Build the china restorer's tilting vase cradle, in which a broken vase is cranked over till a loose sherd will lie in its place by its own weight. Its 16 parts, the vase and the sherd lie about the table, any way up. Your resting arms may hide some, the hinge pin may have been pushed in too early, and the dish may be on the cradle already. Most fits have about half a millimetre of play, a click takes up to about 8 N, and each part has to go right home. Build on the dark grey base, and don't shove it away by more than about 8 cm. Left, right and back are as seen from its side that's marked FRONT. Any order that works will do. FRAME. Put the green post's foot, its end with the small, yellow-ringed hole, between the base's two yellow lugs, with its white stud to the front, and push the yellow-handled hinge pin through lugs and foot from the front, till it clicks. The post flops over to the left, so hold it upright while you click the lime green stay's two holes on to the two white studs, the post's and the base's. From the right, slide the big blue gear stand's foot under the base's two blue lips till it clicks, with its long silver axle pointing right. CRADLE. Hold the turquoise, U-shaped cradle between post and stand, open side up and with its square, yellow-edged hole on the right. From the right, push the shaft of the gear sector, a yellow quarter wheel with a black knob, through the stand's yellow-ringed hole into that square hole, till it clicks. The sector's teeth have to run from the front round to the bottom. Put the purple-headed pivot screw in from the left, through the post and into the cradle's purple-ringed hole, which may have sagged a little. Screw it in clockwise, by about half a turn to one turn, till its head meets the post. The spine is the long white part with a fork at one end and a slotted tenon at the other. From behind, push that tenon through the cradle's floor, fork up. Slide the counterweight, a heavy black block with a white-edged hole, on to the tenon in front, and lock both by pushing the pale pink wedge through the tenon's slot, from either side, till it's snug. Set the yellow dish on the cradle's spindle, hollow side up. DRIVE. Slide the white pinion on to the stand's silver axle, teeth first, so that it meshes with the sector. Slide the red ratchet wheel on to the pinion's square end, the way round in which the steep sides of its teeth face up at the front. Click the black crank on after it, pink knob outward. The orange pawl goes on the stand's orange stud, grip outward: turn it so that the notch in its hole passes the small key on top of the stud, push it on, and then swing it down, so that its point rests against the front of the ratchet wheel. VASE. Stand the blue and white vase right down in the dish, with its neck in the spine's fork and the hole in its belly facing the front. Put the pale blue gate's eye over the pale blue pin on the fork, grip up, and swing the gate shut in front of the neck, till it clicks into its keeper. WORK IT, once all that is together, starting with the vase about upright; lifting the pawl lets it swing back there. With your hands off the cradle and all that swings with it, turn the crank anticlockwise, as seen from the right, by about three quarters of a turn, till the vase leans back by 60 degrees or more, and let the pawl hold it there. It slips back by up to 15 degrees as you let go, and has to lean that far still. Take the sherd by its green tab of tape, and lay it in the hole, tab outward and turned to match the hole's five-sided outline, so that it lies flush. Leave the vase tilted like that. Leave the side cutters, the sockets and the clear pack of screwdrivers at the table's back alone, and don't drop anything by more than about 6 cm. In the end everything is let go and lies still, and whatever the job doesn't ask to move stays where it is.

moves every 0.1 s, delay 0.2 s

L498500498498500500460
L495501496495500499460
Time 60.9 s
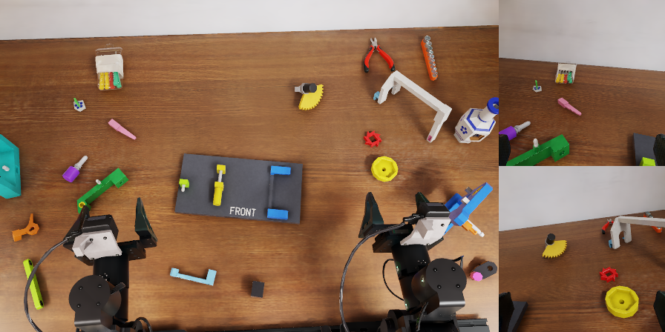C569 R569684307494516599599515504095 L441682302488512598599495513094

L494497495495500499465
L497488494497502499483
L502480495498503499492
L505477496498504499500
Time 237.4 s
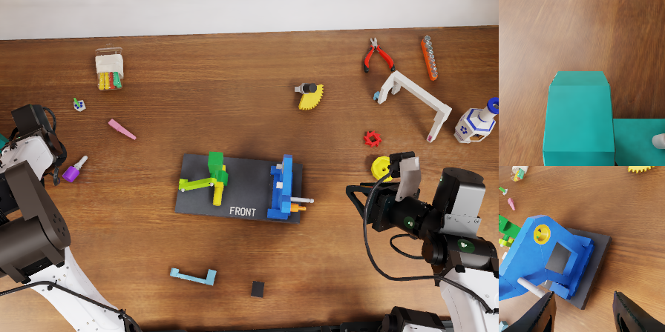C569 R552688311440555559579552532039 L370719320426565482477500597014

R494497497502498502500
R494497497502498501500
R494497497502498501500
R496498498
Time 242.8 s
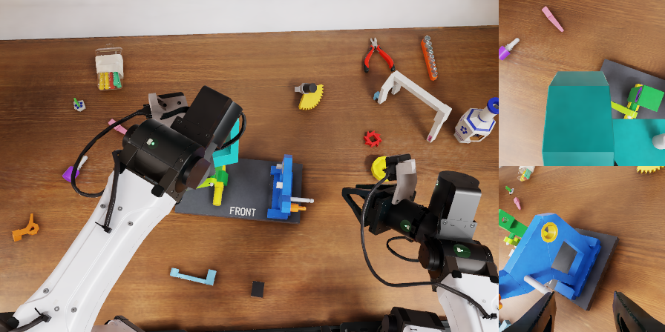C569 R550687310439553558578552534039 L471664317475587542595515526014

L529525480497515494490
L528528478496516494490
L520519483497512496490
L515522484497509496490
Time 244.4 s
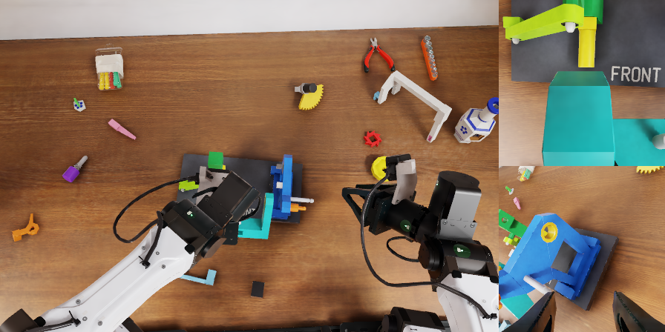C569 R550687310439553559578552534039 L484704300498594534600504494014

L507510512497503497490
L510502520498502497490
L514495523500502496490
L515491520502502495490
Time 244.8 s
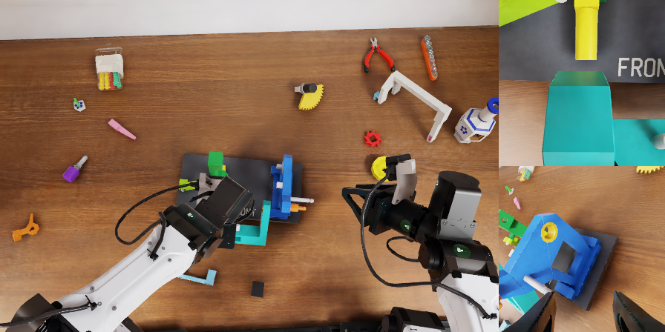C569 R550687310439553559578552534039 L483712300499596529600504492014

L514492517502502496490
L512493516502502496490
L512492517502501496490
L511492516502501496490
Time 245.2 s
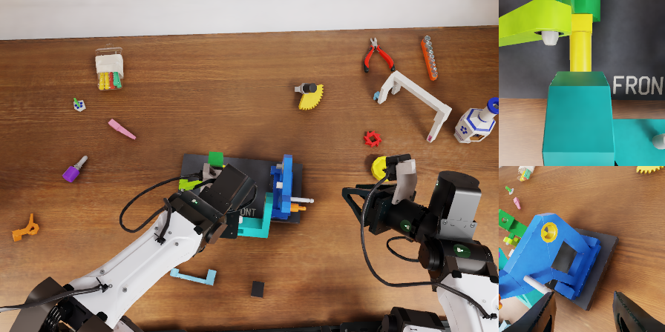C569 R550687310439553559578552534039 L485712304499596528600503491014

L511492516502501496490
L510493515502501496490
L510494514502501496490
L510494511502501496490
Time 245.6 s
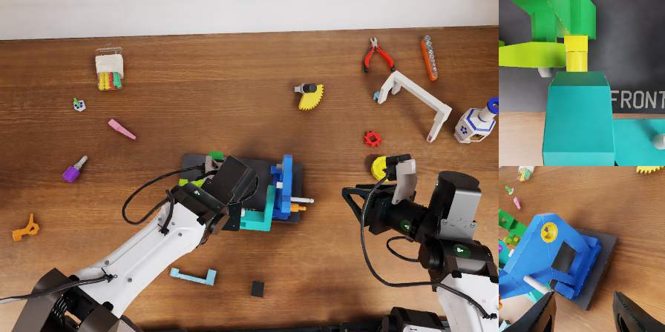C569 R550687310439553559578552534039 L486711308500596528600503491014

L510494509502501496490
L509494508502501496490
L509494508502501496490
L509494508502501496490
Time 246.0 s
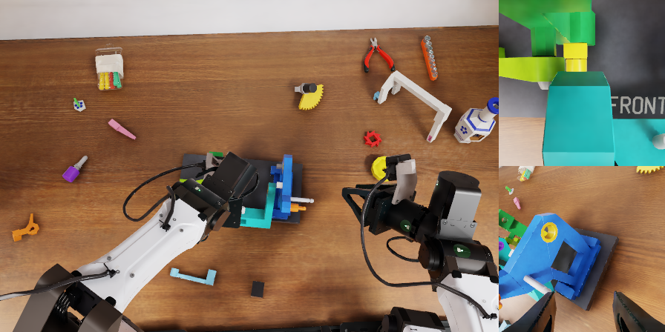C569 R550687310439553559578552534039 L486711309500596528600503491014

L507495507502501497490
L504497504
L502499501
hold
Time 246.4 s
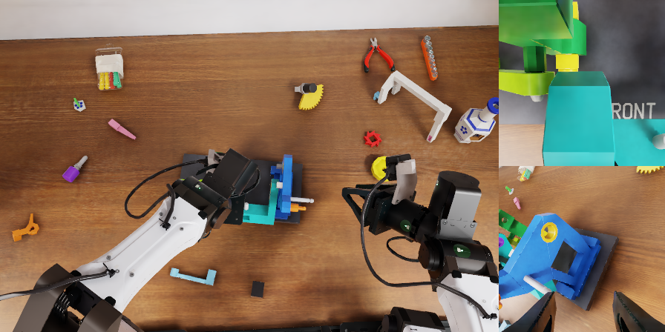C569 R550687310439553559578552534039 L488710311503595530600500490014

hold
L504501501
L507501501
L508502500
L504501501
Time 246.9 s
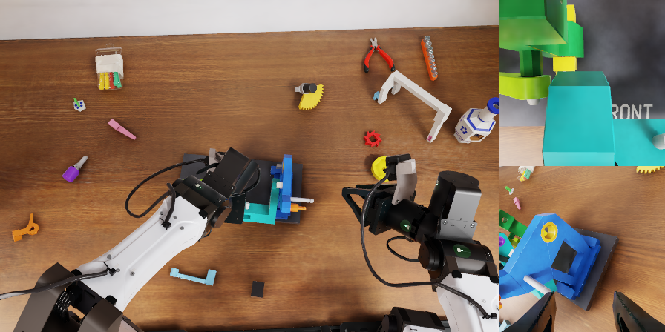C569 R550687310439553559578552534039 L489710311503595530599500490014

L501500502500498500490
L501499503
L501499503
hold
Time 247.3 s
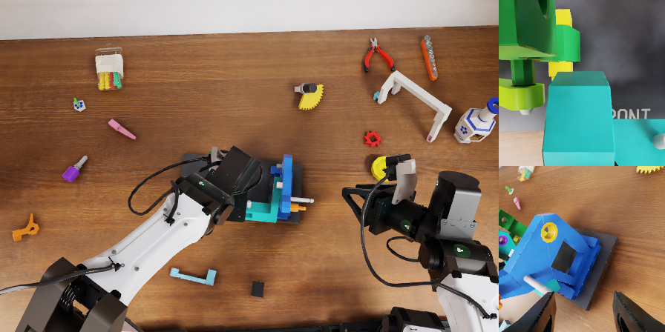C569 R550687310439553559578552534039 L489710312503595530599500490014

hold
hold
hold
L500499501
L500498503
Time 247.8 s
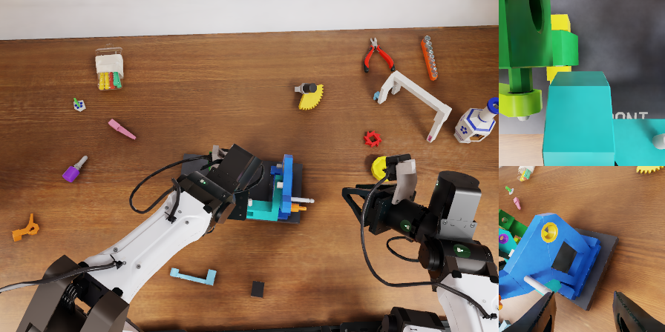C569 R550687310439553559578552534039 L490710313503595530599500490014

L500498503
L500498502
hold
hold
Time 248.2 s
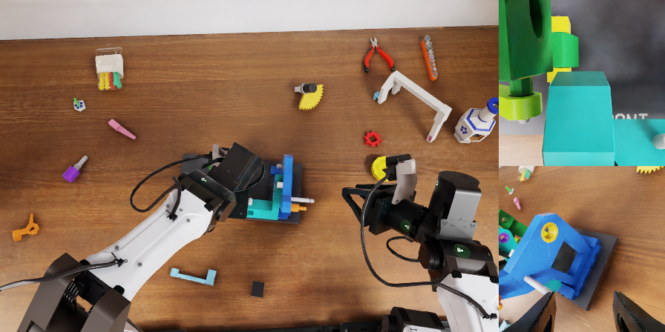C569 R550687310439553559578552534039 L490710313503595530600500490014

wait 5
L501499502
L501499504
L501499503
hold
hold
hold
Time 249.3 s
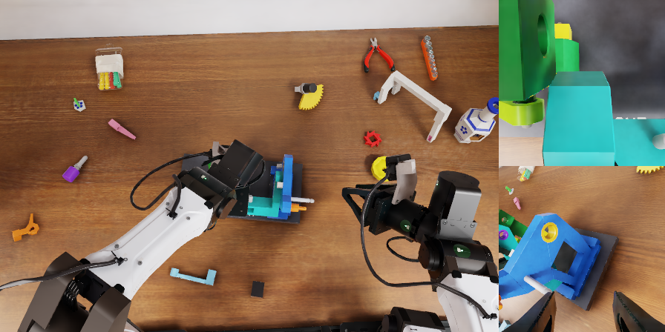C569 R550687310439553559578552534039 L490709314503595530600500491014

L500500503
L501500506
L501499508
L501500508
L500500507
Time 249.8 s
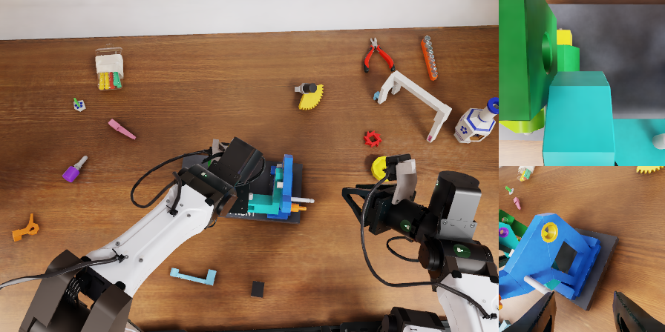C569 R550687310439553559578552534039 L490709316502595530600500492014

L500500507
L500501504
L500501503
L500502502
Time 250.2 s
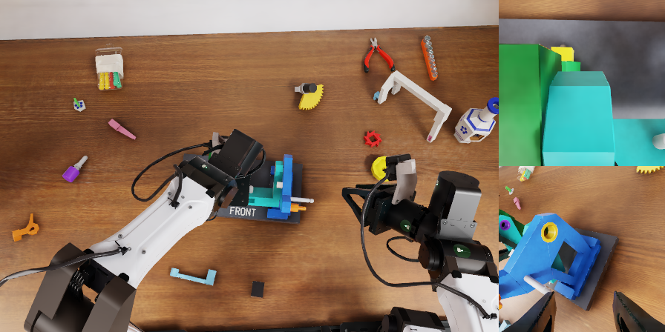C569 R550687310439553559578552534039 L490708319502595531600500493014

L500501503
L500501504
L500502502
L500502500
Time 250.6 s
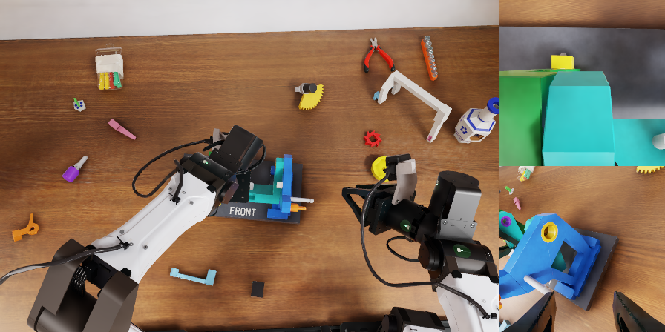C569 R550687310439553559578552534039 L490707321502595531600500493014

L499503498
L499503498
L499503498
L500503498
L500502498
L500502498
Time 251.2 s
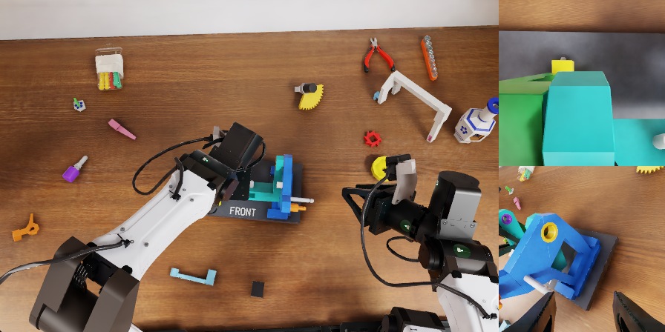C569 R550687310439553559578552534039 L490707321502595531600500493014

L499502498
L499501498
L499501498
L499501498
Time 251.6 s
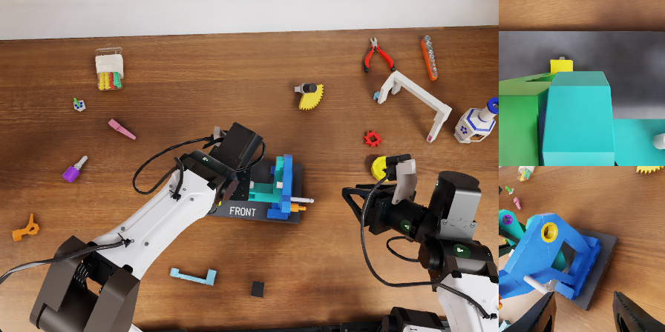C569 R550687310439553559578552534039 L491708321502595531600500491014

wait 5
L501502498
L502503496500501500490
L502503496
L501503497
L500503497
L500503497
L500503497
L500503497
L500503497
L500502498
hold
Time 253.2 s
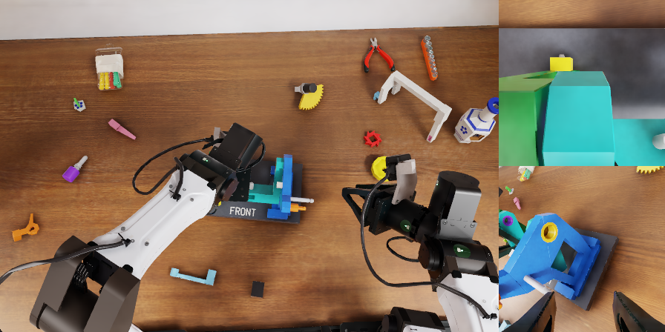C569 R550687310439553559578552534039 L490708321502595530600500491014

hold
L501498500
L501498500
hold
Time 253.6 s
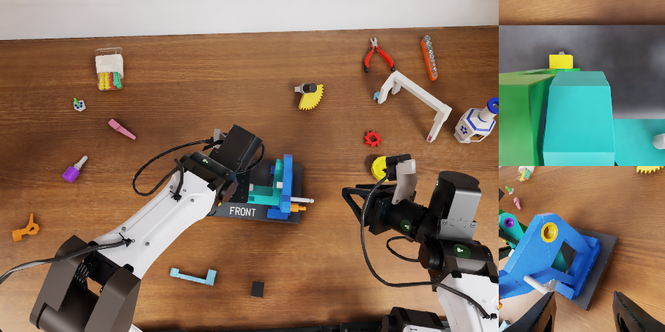C569 R550687310439553559578552534039 L490709320502595530600500491014

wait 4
L499497501
L498496503
L498496503
L498496503
L498496503
L498496503
L499496503
L499496502
L500496502
L500496502
L500496503
L500497503
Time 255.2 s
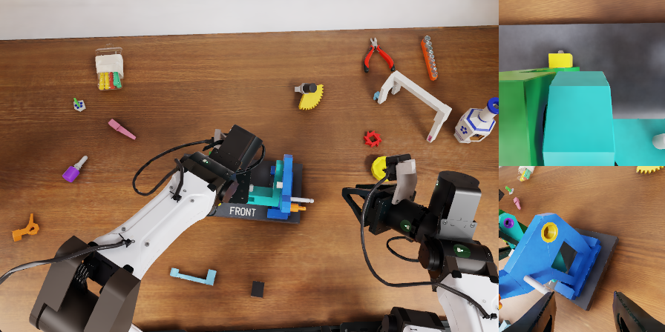C569 R550687310439553559578552534039 L490709320502596530599501490014

L501497503
L501498502
L501498502
hold
hold
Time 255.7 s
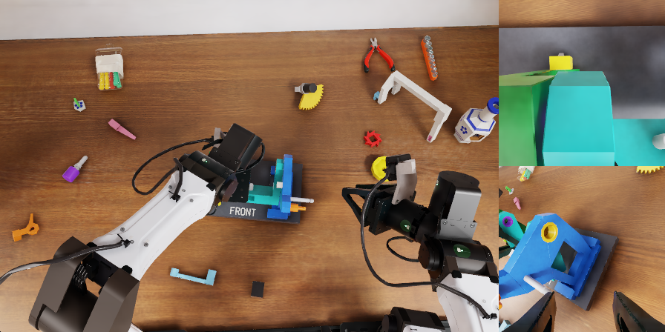C569 R550687310439553559578552534039 L490708321503595530599500490014

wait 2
R509492502503497496509
R517483505505495491509
R517477518510490485500
R511471532516485481500
R507479536515484479500
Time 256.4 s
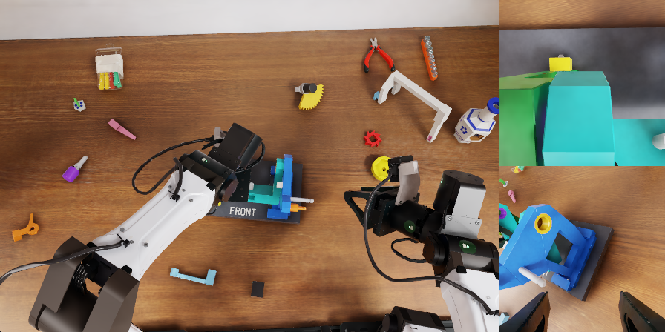C569 R552687310440557556579550534047 L491708321503595530599500490014

R508486537514485478500
R505490538513484477500
R505492540512484477500
R503495541512484477500
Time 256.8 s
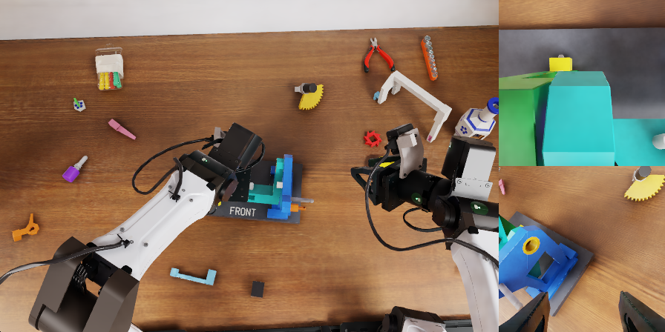C569 R555682321442561555580530551047 L491708321503595530599500490014

R503497541512484477500
R501501541512483477500
R500502542511483477500
R499505543511483478500
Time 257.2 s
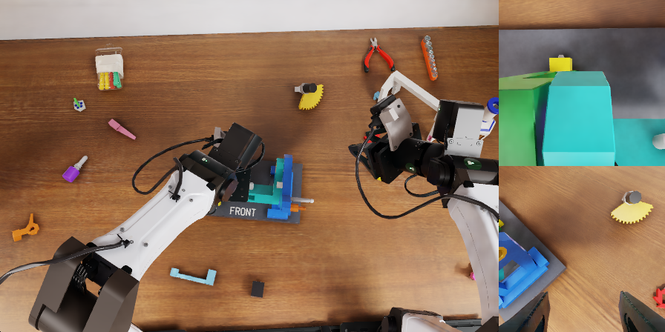C569 R555682334447567552575508566047 L491708321503595530599500490014

R498507543511483478500
R496510542510482478500
R495512543510482478500
R494514542510482479500
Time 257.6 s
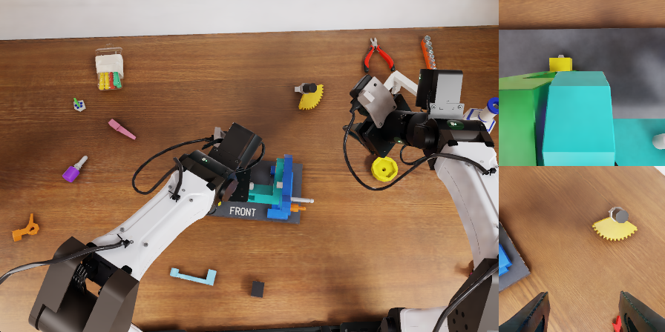C569 R553685347453573549561487578047 L491708321503595530599500490014

R493517541509482479500
R492519540509482479500
R491521540509481479500
R495515528507486484500
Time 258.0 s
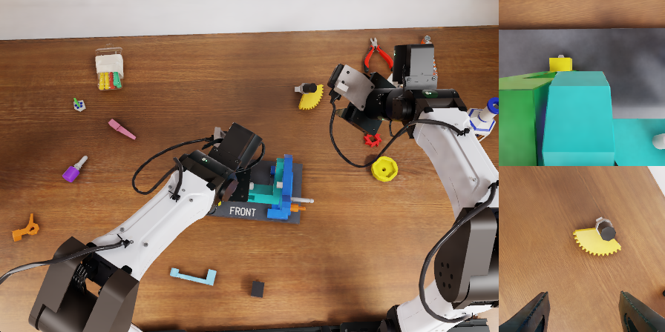C569 R550690359458578547542470586047 L491708321503595530599500490014

R494517527506487485500
R493516527506487486500
R492516527506488487500
R493519521504490489500
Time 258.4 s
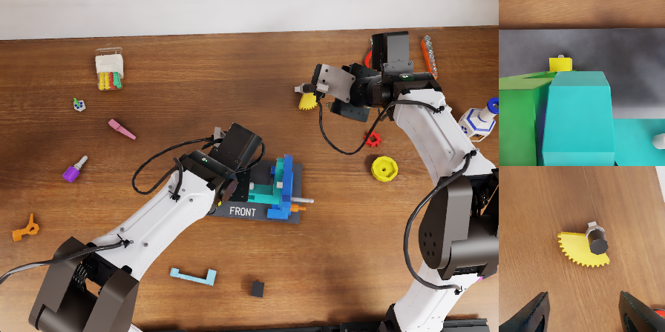C569 R546696368464581546523460589047 L491708321503595530599500490014

R495516519504493491500
R496512518504494493500
R496510516503495495500
R497509515503496496500
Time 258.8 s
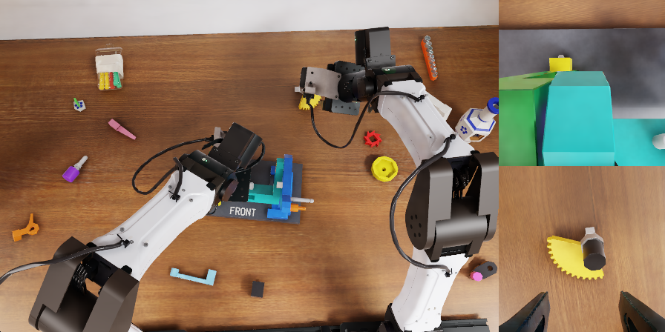C569 R544703373467583545510456589047 L491708321503595530599500490014

R496508514503497496500
R496508513502497496500
R496507513502497497500
R497507512502497497500
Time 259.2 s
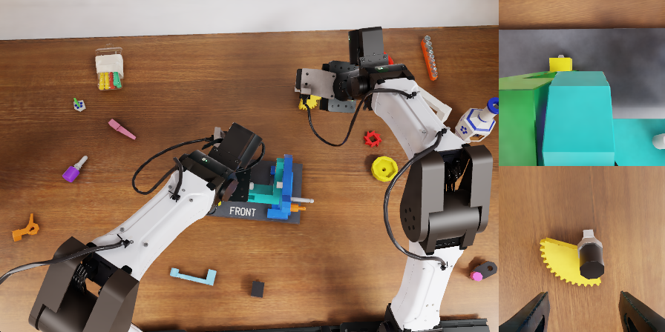C569 R543705376468583545506454589047 L491708321503595530599500490014

R498507511502497497500
R498505510502498498500
R499503508
R499501508
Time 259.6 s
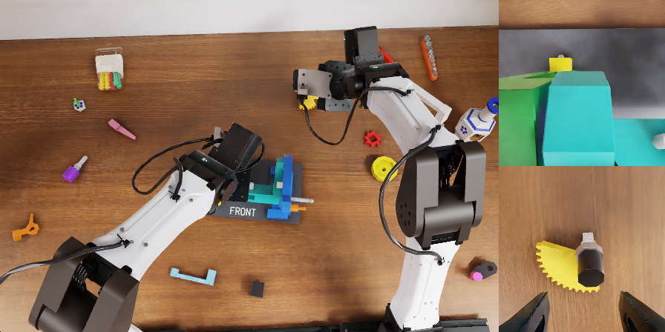C569 R542707377469584545503454589047 L491708321503595530599500490014

R499501507
R499501507
R499501507
R500502505
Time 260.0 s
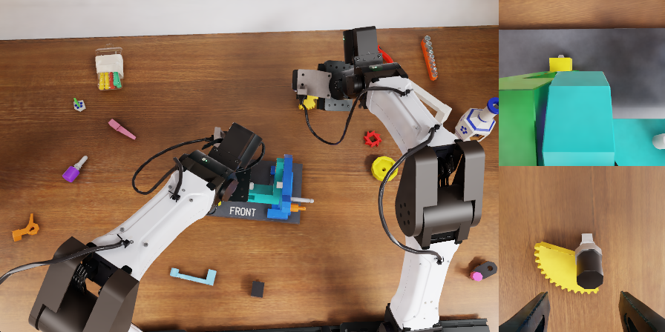C569 R542707378469584545503453588047 L491708321503595530599500490014

R500502503
hold
hold
hold
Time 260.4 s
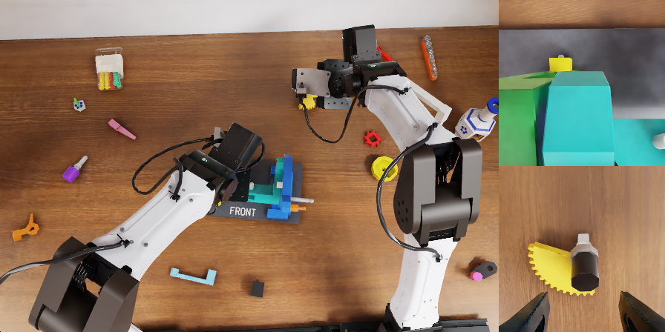C569 R542708379469584546502453588047 L491708321503595530599500490014

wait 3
R498505502
R496510505
R495514506
R496514505
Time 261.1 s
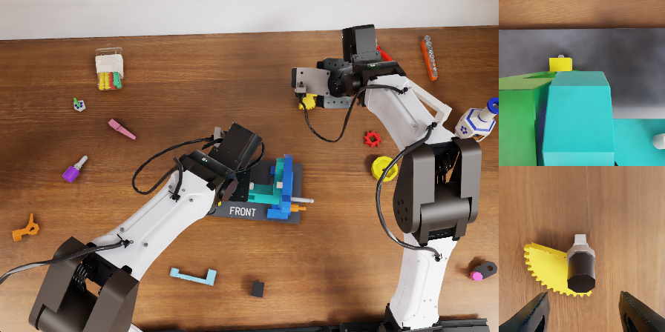C569 R541708380469583546501452588047 L491708321503595530599500490014

R497511504
R497508505
R498504503
R498505503
